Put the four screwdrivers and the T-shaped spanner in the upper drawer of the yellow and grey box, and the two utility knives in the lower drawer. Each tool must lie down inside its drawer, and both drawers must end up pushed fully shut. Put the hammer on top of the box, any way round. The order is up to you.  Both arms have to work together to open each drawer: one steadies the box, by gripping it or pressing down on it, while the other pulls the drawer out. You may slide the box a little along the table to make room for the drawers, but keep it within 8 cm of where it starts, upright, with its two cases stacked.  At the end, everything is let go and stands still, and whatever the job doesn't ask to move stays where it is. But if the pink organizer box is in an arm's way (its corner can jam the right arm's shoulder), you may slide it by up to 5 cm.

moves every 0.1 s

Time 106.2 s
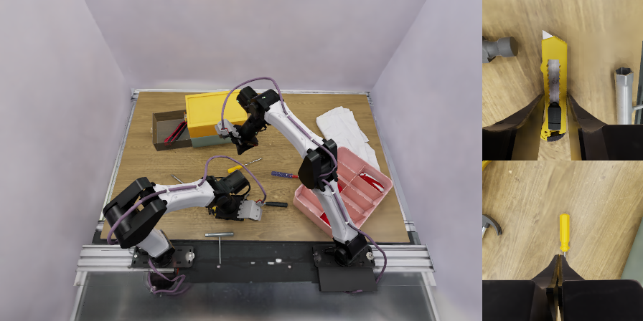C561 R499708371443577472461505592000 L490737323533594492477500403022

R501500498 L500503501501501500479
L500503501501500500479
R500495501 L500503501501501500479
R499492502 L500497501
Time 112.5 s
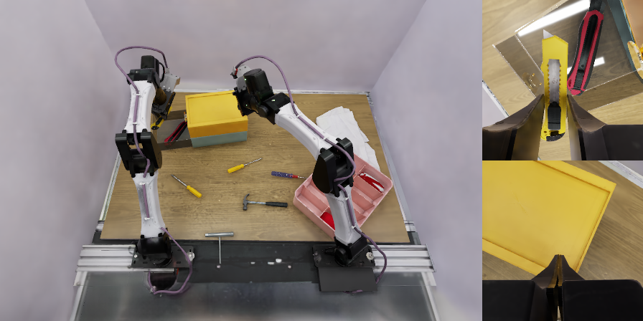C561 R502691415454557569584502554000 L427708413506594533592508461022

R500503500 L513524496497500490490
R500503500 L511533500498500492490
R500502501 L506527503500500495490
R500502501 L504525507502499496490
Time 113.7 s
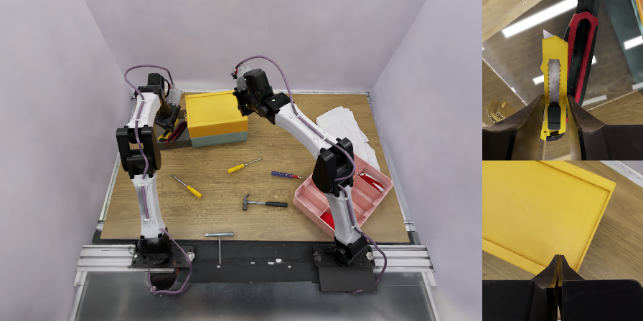C561 R502691415455557568584502554000 L430726412512595530591501460022

L501510504
R500502501 L500510504
L500511502
L500508502
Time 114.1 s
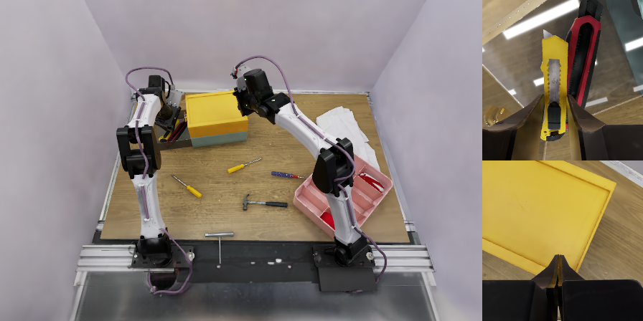C561 R502691415455557568584502554000 L430728413512594531591502460022

L501506502
L501505502
L500505501499499498490
L501505500498499498490
L501505500498499498490
L501505500498499498490
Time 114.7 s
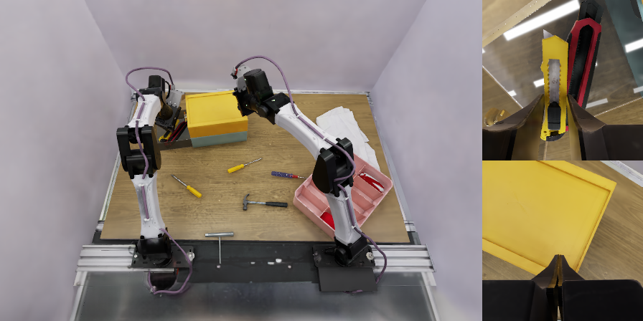C561 R502691415455557568584502554000 L430728413512594531592502460022

L500505500
L500504500
L499505501
L500507500
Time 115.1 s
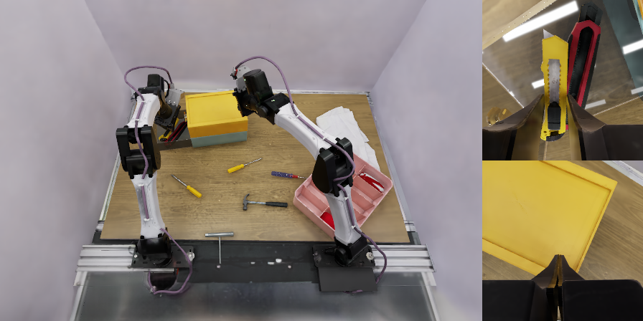C561 R502692415455557568584502554000 L430727414513594532592501461022

L500508498
L500507497
L500504498
hold
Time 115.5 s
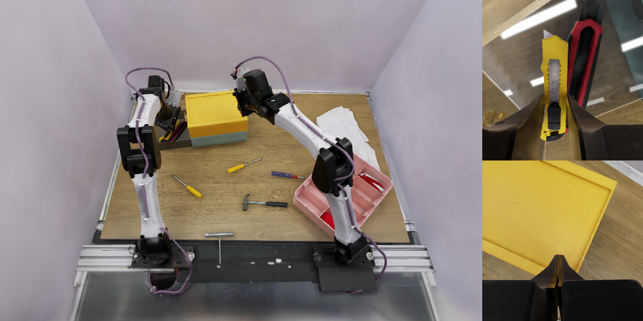C561 R502692415455557568584502554000 L430729413513594530592499461022

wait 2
L500500500501500500514
L500500500501500500512
L500500500500500500511
hold
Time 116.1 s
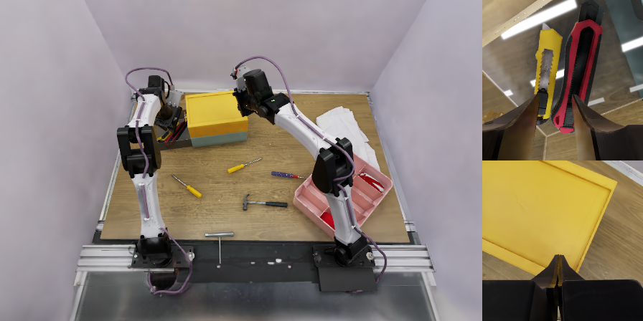C561 R502692415455557568584502554000 L430729413513594530592500461034

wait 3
L500496499
L500491498
L500476497
L500461497501500500500
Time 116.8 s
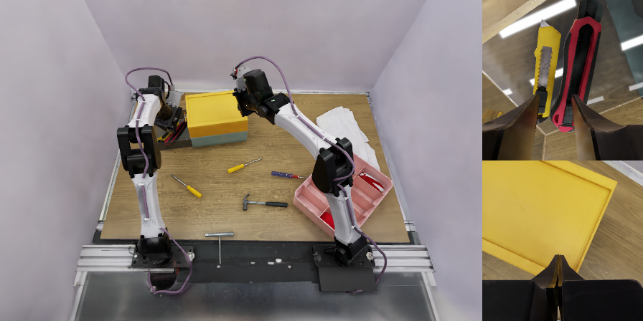C561 R502692415455557568584502554000 L430728413513595529592499461034

L499444498
L498433499504500500500
L490438491509496496500
L482449483514492492500
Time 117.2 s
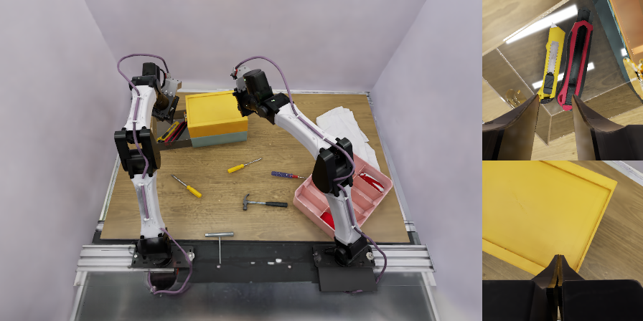C561 R502692415455557568584502554000 L429715413514593533592500462034

L472464474520487487500
L466463482529484485500
L472464499532486487500
L481465512531490490500
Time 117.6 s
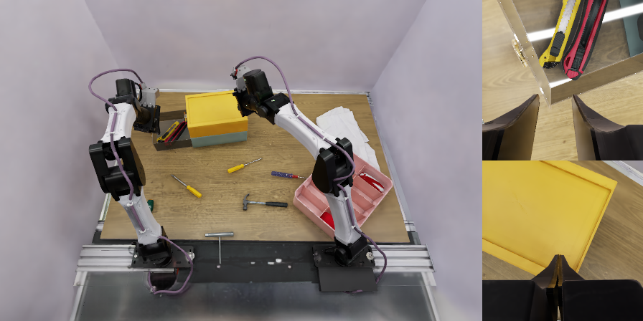C561 R502692415455557568584502554000 L418711400518585549597493478034

L494472521524496494500
L502480519516499496500
L505482515511501498500
L504483510508501500500
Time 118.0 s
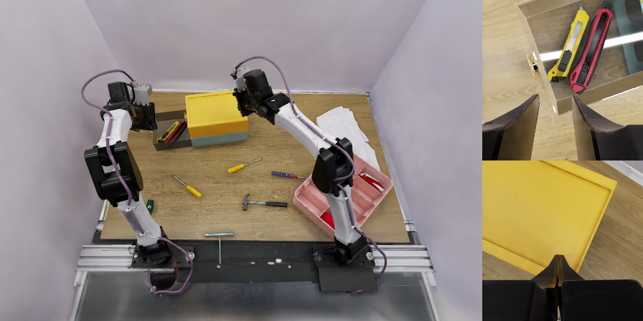C561 R502692415455557568584502554000 L417709403519578560598492480034

L504485507506501500500
L504487505505501500500
L503488503504501500500
L502489502503501500500
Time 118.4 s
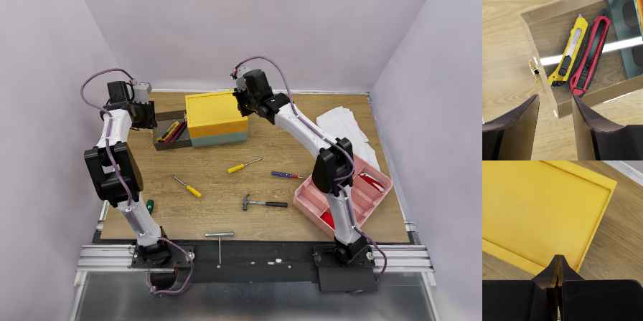C561 R502692415455557568584502554000 L417707404519576562598492480034

L502492501
L501496500
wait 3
R499509500
R500516500499500500500
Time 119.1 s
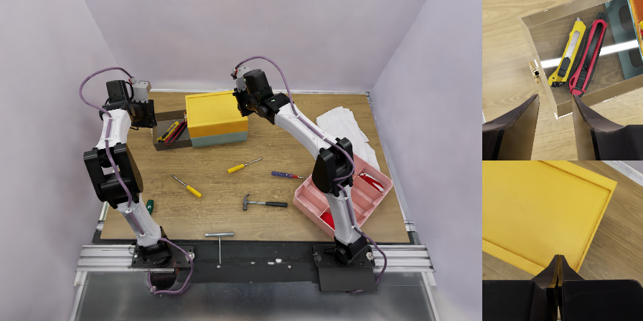C561 R502691416454557569584502554000 L417705404519575563598492479034

R500522500
R501524498
R501525497
R500522498
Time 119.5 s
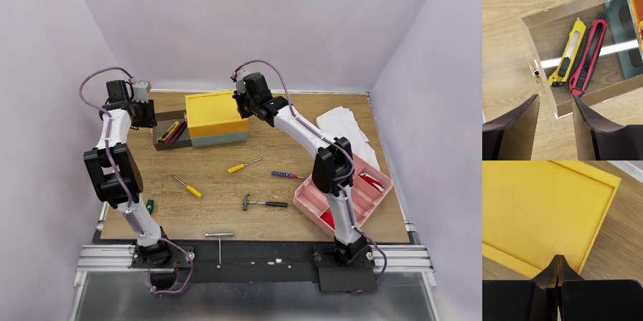C561 R501695416455557568584502554000 L417705404519575563598492479034

R501521498
R501517497
R501517497
R501517497
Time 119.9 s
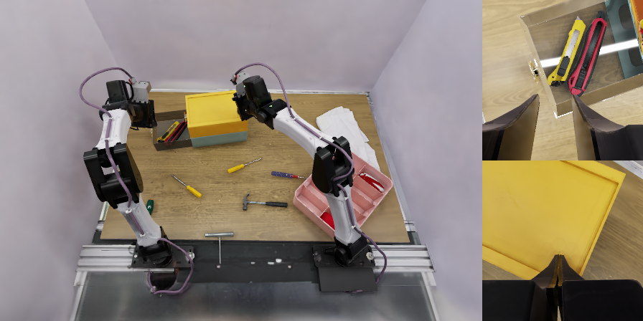C561 R501698416454557569584502554000 L417706404520575563598492479034

R501518497
R501519497
R501516497
R501514496
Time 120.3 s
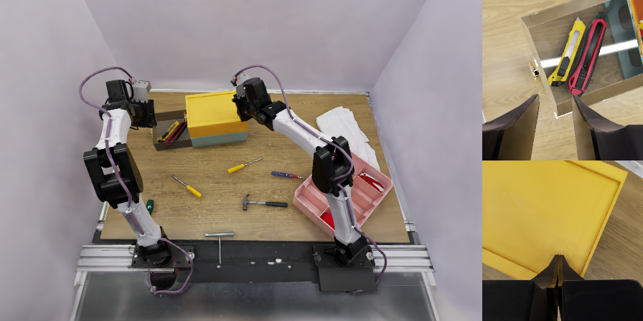C561 R501700416454556569584502554000 L417705404519575563598492479034

R502514496
R502514495497499498500
R502514495497499498500
R502514495497499498500
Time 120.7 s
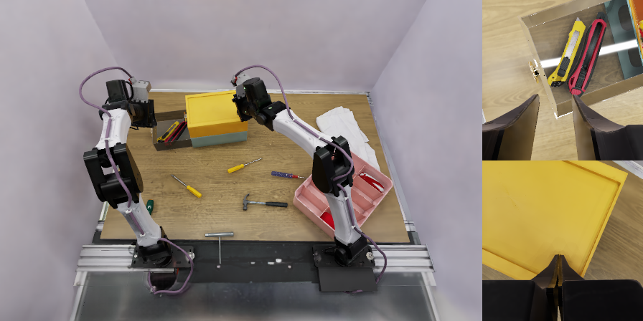C561 R501700416454555569584502554000 L417705404519575563598492479034

R502514495497499498500
R503514494497499498500
R503514493496499498500
R504514492495500497500
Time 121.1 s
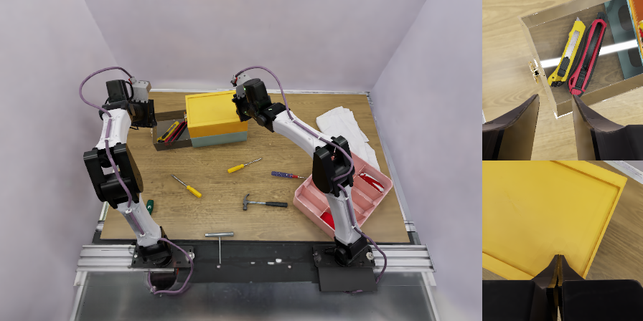C561 R500699417453553570584502555000 L417705404519575563598492479034

R504513492495499497500
R504513492495500497500
R504513493495500497500
R503513492495500497500
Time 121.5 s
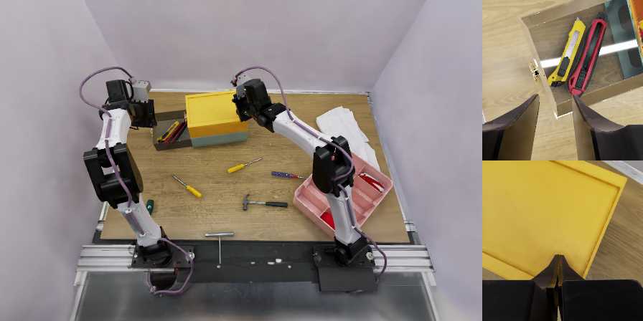C561 R500699417453553571584502555000 L417705404519575563598492479034

R504512494495500497500
R504511494495500497500
R504511494495500497500
R503510494495500497500
R503511494495500497500
R503511494495500497500
R503511494495500497500
R503511494495500497500
R503510494496500497500
R503511494496500497500
R504511494495500497500
R504511495495500497500 L491507502505497498467
R504510495496500497500 L481514504510494495467
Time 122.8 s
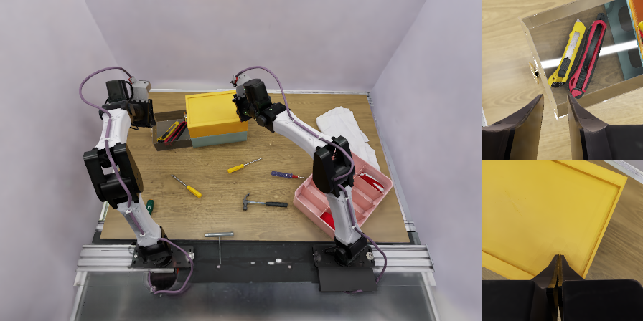C561 R500699417453553570584502555000 L417706405520574565597493479012

R503510495496500497500 L469526506518490490477
R503510495496500497500 L460533506523486487500
R503510496496500498500 L464527511521488489500
R503510496496500498500 L474517519519492494500
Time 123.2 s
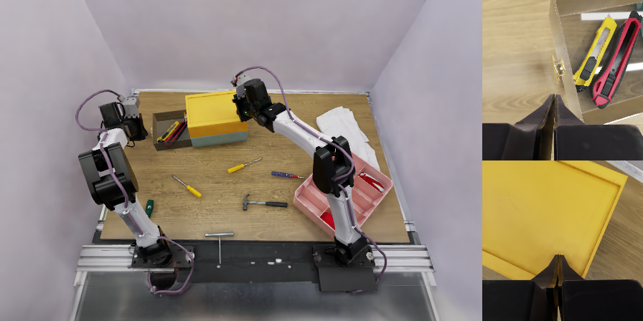C561 R501700417453554570584502555000 L407720403517564575598486490000

R503510496496500498500 L488515524515498497500
R502510496496500498500 L497528518509500498500
R502510496496500498500 L507531507503500497500
R502510496496500498500 L514526502501500497500
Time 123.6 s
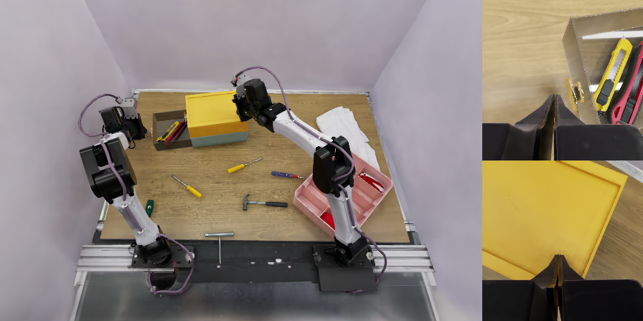C561 R501700417453554570584502555000 L406726409517557580598486489000

R502510496496500498500 L525513501501501497500
R502510496496500498500 L532506502502501497500
R502510496496500498500 L542506501501501497500
R502510496496500498500 L549507500500500496500
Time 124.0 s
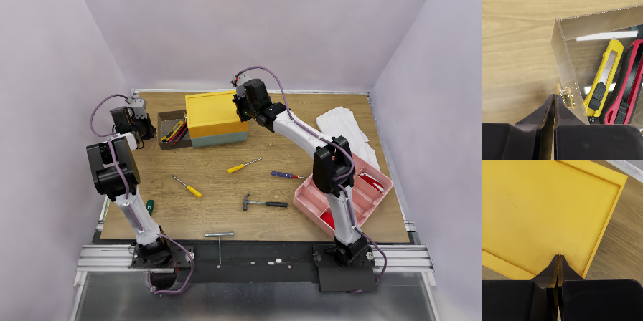C561 R501700417453554570584502555000 L415727412521555581598485485000

R502510496496500498500 L554505500499500496500
R502510496496500498500 L556503501500500496500
R502510496496500498500 L554501501500499496500
R502510496496500498500 L552500501500499496500
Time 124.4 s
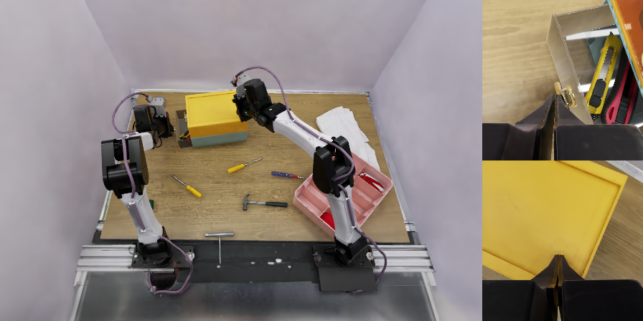C561 R501700417453554570584502555000 L434728414527555579596482479000

R502510496496500498500 L541501500500498496500
R502510496496500498500 L530501499500497497500
R502510496496500498500 L518502499500496498500
R502510496496500498500 L510503499500495498500
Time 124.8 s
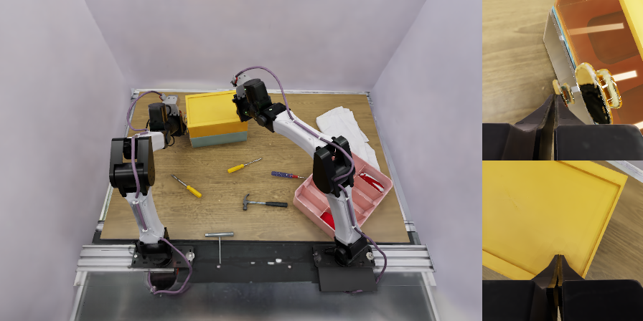C561 R501700417453554570584502555000 L445727415530554579595480477000

R502510496496500498500 L506503499500495499500
R502510496496500498500 L505503499500496499500
R502510496496500498500 L504504499500496499500
R502510496497500498500 L504503498
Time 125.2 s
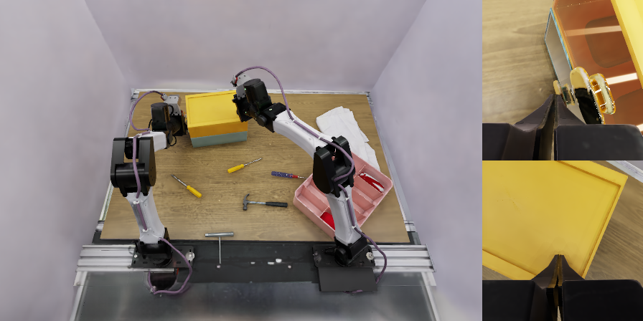C561 R501700417453554570584502555000 L446727416528554579596480480000

R502510496496500498500 L504503498
R502510496496500498500 L504503498
R502510496496500498500 L504503498
R502510496496500498500 L504503498
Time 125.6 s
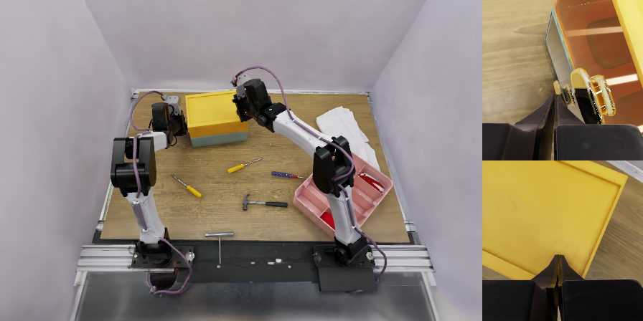C561 R501700417453554570584502555000 L446727416527554580596480481000

R502510496496500498500 L504503497
R502510496496500498500 L504503497
R502510496497500498500 L504503497
R502510496497500498500 L503502497
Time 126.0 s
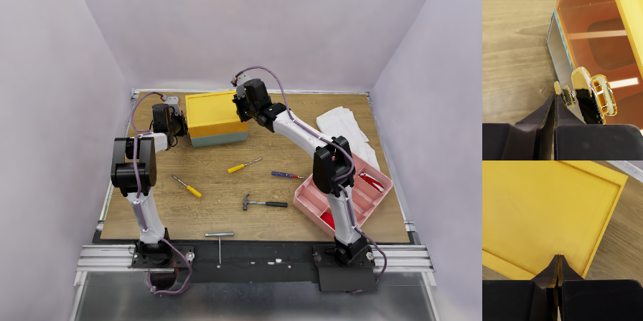C561 R501700417453554570584502555000 L446728416525553581596480483000

R502510496496500498500 L503502497
R502510496496500498500 L503502497
R502510496496500498500 L503502497
R502510496497500498500 L501502496
R502510496497500498500 L498502496
R502510496497500498500 L490501492
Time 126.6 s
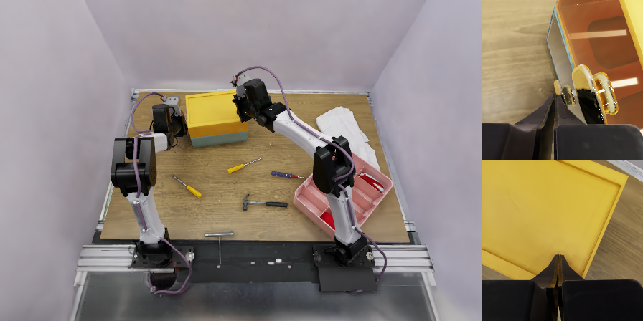C561 R501700416453554570584502555000 L446728416526553581596480483000

R502510497497500498500 L482498488
R502510497497500498500 L479485479502501501500
R502510497497500498500 L476466474507499502500
R502510497497500498500 L478441472514497504500
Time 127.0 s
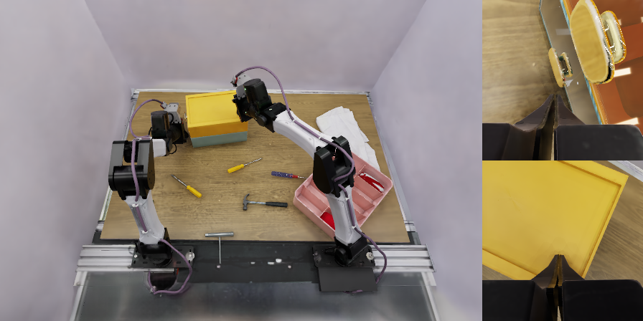C561 R501700416453554570584502555000 L447730406529556577595476481000

R502510497497500498500 L479422475521494506500
R502510497497500498500 L488432488521494507500
R502510497497500498500 L495450499517494507500
R502510497497500498500 L497475509511493507500
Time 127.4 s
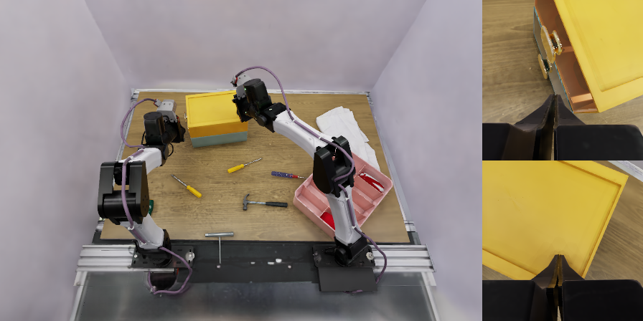C561 R501700416453554570584502555000 L449712401529543586596482477000

R502510497497500498500 L496492510505493506500
R502510497497500498500 L487495509504492505500
R502510497497500498500 L481495509503492504500
R502510497497500498500 L479496509503492504500
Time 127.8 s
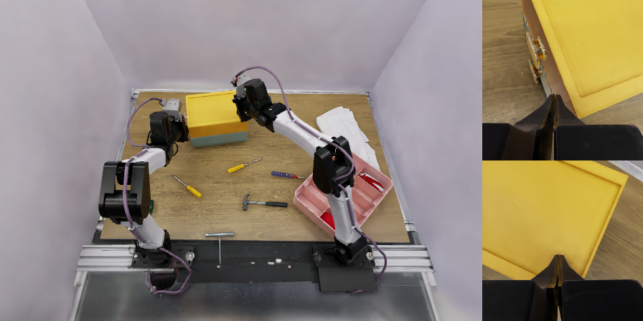C561 R501700416453554570584502555000 L452712401529542586596483476000

R502510497497500498500 L480496508502493504500
R502510497497500498500 L480496508502493504500
R502510497497500498500 L481496508502493504500
R502510497497500498500 L483496507502494503500
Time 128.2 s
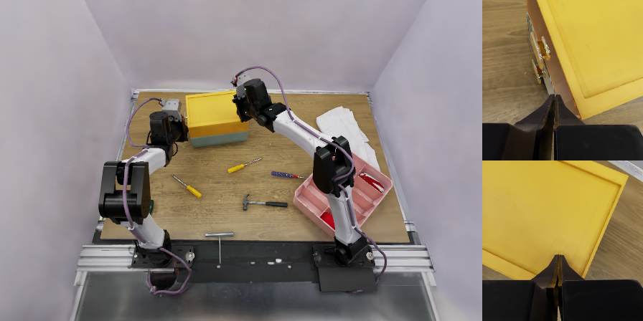C561 R501700416453554570584502555000 L451712402526542587596485479000

R502510497497500498500 L486496506502495503500
R502510497497500498500 L489496505502497502500
R502510497497500498500 L493496505
R502510497497500498500 L498496504
